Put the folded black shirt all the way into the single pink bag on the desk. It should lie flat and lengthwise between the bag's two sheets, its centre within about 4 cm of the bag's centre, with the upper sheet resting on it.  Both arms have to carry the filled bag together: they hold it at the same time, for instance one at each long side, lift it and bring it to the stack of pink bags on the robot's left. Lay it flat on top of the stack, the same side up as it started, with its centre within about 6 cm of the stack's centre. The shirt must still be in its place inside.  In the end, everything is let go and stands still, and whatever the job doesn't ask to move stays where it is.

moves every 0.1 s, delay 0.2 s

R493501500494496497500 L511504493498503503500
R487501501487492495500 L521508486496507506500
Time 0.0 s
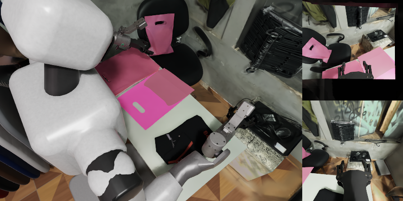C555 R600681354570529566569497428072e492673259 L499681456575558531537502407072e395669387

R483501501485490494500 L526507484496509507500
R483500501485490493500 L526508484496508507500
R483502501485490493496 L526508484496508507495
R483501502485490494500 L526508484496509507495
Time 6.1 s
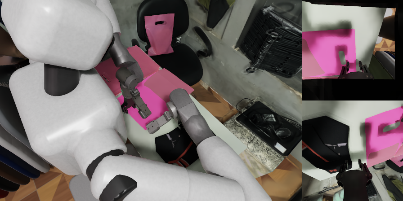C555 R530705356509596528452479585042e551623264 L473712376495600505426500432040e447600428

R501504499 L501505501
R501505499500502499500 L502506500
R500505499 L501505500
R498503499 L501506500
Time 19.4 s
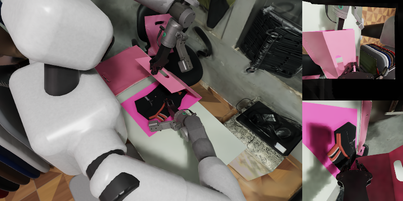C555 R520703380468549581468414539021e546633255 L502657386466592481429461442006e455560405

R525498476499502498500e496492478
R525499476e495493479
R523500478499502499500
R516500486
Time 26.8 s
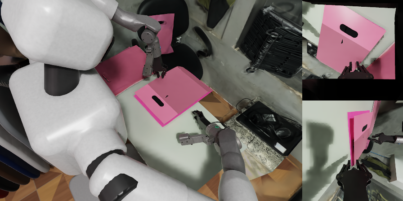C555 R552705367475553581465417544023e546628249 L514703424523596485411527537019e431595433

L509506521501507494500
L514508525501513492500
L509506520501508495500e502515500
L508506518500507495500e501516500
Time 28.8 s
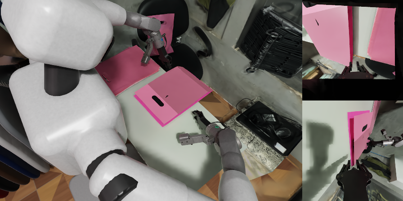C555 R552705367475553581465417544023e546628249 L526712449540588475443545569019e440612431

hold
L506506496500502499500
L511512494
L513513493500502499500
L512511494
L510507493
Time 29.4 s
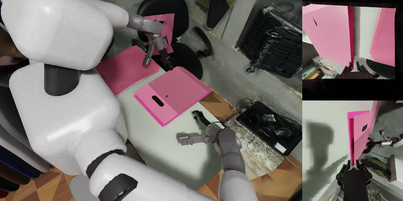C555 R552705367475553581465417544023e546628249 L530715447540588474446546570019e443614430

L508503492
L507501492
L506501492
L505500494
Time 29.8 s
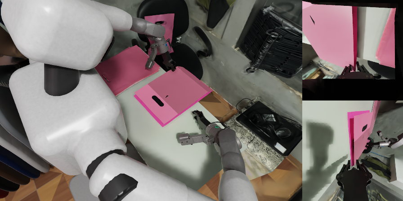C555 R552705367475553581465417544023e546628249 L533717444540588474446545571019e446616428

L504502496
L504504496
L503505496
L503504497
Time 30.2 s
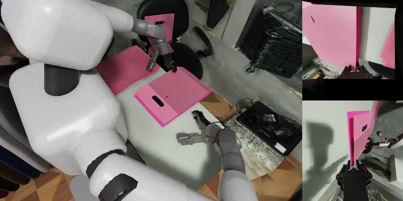C555 R552705367475553581465417544023e546628249 L534718442540588474446545571019e447617427

L502503498500500500481
L502502499500500500481
L500501500500500500488
L500501500500500500488
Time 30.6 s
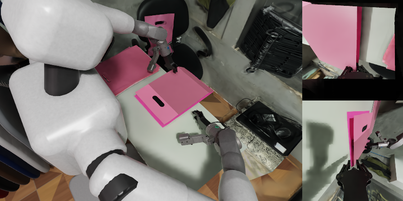C555 R552705367475553581465417544023e546628249 L535719442540588474446545571013e448618427

L500501500500500500488
hold
R496503504501500497500 L499494499501500498490
R492506507503500495500 L499487499503500496490
R487509508504500495500 L500482499504500494490
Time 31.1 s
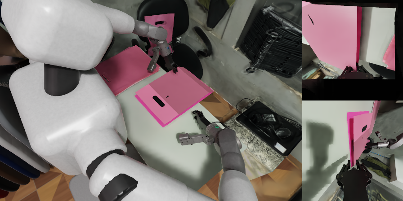C555 R552705368476553581463417543023e546628249 L535719441541588475446545571012e446616428

R487511507504501496500 L502479499504500494490
R486510507503500496500 L501479498503500494490
R486510506503500496500 L501479498503501494490
R487509507504500496500 L501480498503500494490
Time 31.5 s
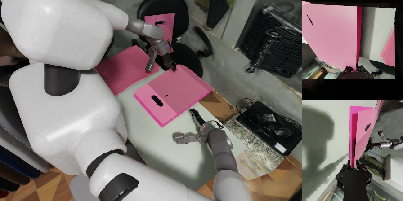C555 R548708371481550585457418538023e545631250 L534713441547586480449544574012e439612431

R487510507504500496500 L501480498504500494490
R488508507502500498500 L501486498502500496490
R489506507 L502493499
R492504508 L503496500
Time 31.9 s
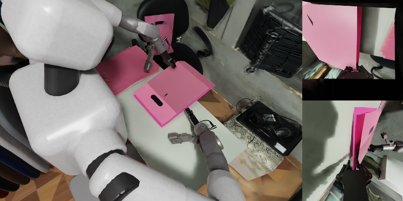C555 R544711375484546587453419534023e544634252 L533707441552584484452544576012e433608433

R493504507 L503496500
R495504505 L503496500
R495504504 L503496500
R495504504 L502497500
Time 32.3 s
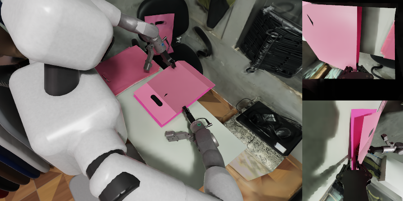C555 R542711378483546587453419534023e544636254 L533707441552584484453544576012e432608433

R495504505
R497503503
R498502501499500500476
R499502499499501500476
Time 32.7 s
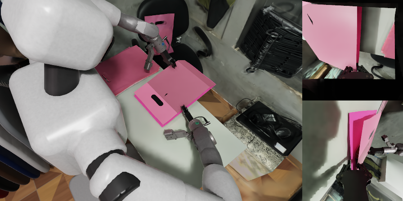C555 R540712380483546587453419534023e544636255 L533707441553583484453544576012e432608433

R498501500500500500487
R498500500500500500489 L500500500500500500489
R498500500500500500489 L500500500500500500489
R498500500500500500489 L500500500500500500489
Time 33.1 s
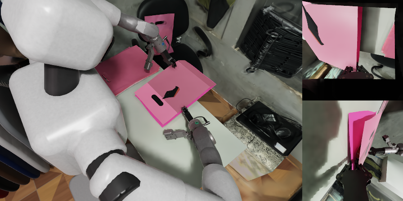C555 R541712380484547587453419535011e544636255 L534706441553583484453545576011e432608433

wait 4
R489494505498500502490 L491497506498500502490
R480488511497500505490 L481495512496500505490
R476485515497499505490 L477493516496500505490
R475485516497499504490 L476493518497500504490
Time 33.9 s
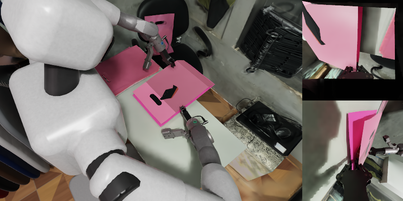C555 R536711382483549586456418538011e544637256 L529706443549585481451545575011e431607434

R472488518497499504490 L473495519497499503490
R471491519498499503490 L470497520498499503490
R480494514 L479499515
R479496514500499501490 L479500514499499501490
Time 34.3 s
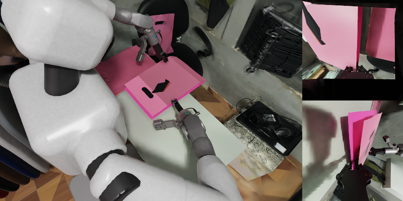C555 R525707388479552583461418541011e544637260 L518704450545586478449545573011e426605434

R473498517 L472501517
R472498517499499502490 L471502517499498502490
R473498516 L471502517
R471499518 L470501518e482504500
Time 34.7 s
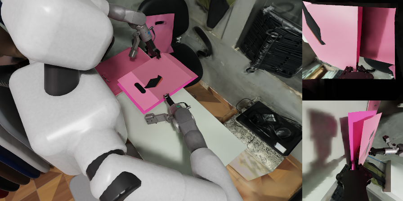C555 R515706394478552582462418542011e543640266 L508704455544587477447546572011e420605435

R471499518500499501490 L469503518499499501490e483504500
R472500517 L469504518
R471500518499499501490 L468503518499498501490
R471501517 L468503517499498502490
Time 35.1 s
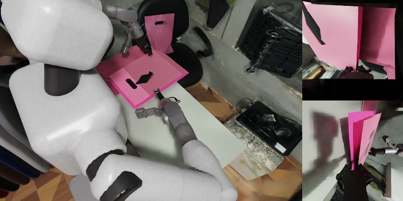C555 R504705401477552582462417542011e541644274 L497704463544587477447546571011e414605435

R472500518500499501490e487513519 L469503518
R471501518e485513519 L468503518499499502490
R472501517499499501490 L469503517
R472502517 L470504518
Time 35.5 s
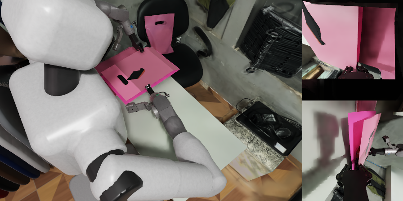C555 R492706409475553581462417542011e537648282 L484705470542587476445546570011e410606435

R471503518499499501490 L468506518499498501490
R476503514 L473506514
R479505512 L476508513
R480508512 L478509512e499511499
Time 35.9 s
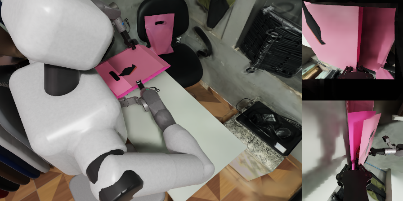C555 R481706415474553580463418543011e531651291 L473706476542588476444546569011e408607434

R482508509 L480509510e499511499
R487508507 L486509508
R490508506 L489509507
R491508505 L490508505
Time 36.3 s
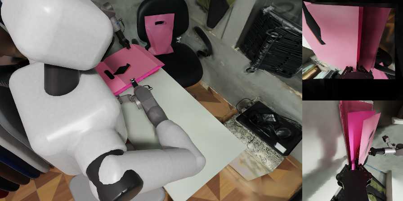C555 R474709419474553580463417543011e527653296 L466709480542587476444546568011e408610434

R493507504500499501490 L491507504
R496504502 L495505502
R497505501 L496505501
R496506501 L495507502
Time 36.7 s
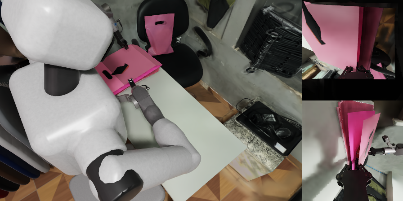C555 R472711421473553580463417542011e524654298 L463711482542587476444546568011e410612434

R496507502 L495508502
R496507502 L495508502
R497505501 L495506502
R498503500 L497503501
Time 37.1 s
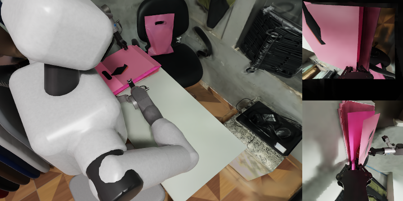C555 R470713422473553580463417542011e523655299 L462713483542587476444546569011e411614434

L498501501
L498501501
L498501501
L498501500
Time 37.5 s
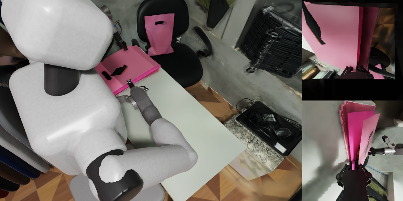C555 R470714422473553580463417542011e522655299 L461714483542587476444546568011e412615434

R500498500499500500514
R501495500499500500507
R504494497500500500507
R508495495
R515494489 L499499501500500501514
R520491484 L499499501500500501505
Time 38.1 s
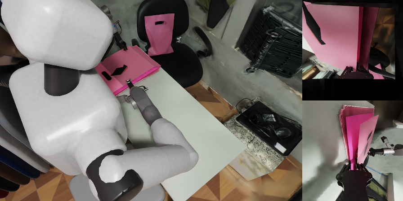C555 R469713420472553580463417542019e524655297 L461714483542588476443546568011e412615434

R524488479500501500505 L498495502
R525485477500501500505 L496492502
R522487481 L496492502
R521485482 L497491502500500500504
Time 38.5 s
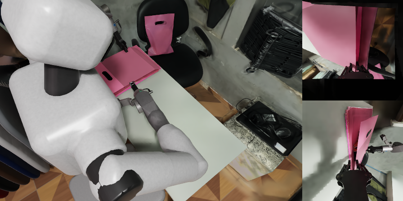C555 R477708412472553580464417542023e530652289 L461712484541588476443546568016e411614434

R523482480 L499489502
R526480478 L500488502
R529475473500501499505 L507479502500500500505
R533470469500501499505 L513471503
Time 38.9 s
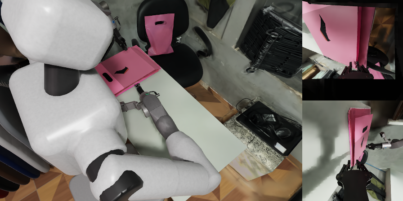C555 R484701403471553580464417542023e537648279 L460708485541588476443546568019e410611434

R523480482 L515473503500500500508
R511493496 L511481502500500500506
R503499500 L509487500e498498500
R504500500 L507490500e498499500
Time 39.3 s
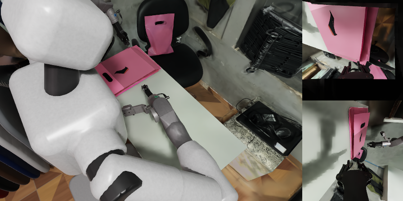C555 R491694395472553580463417542028e542643270 L465698486541588476443546568028e409607434

R504500500 L507491500
R503500500 L504493500
L505494500
L504494501
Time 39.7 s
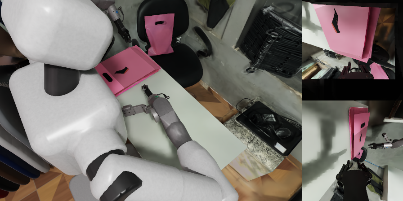C555 R492694395472553580463417542028e542643270 L467694486541588476443546568028e409606435

L505494500
L504495501
L502497500
hold
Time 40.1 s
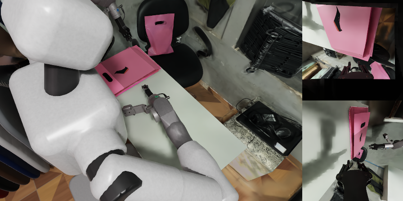C555 R492694395472553580463417543028e542643270 L469692486541588476443546568028e410605435

hold
hold
hold
hold
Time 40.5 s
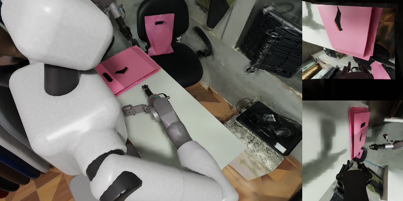C555 R492694395473553580463417543028e542643270 L469692486541588476443546568028e410605435

hold
hold
hold
hold
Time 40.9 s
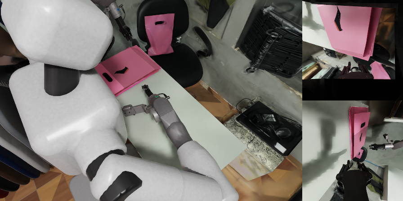C555 R492694395473553580463417543028e542643270 L469692486541588476443546568028e410605435

hold
hold
hold
hold
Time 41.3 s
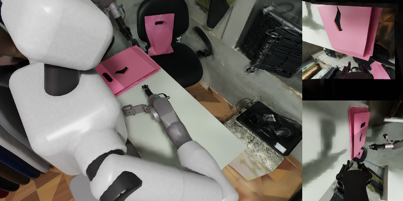C555 R492694395473553580463417543028e542643270 L469692486541588476443546568028e410605435

hold
hold
hold
hold
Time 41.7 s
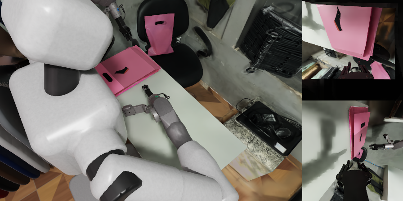C555 R492694395473553580463417543028e542643270 L469692486541588476443546568028e410605435

done
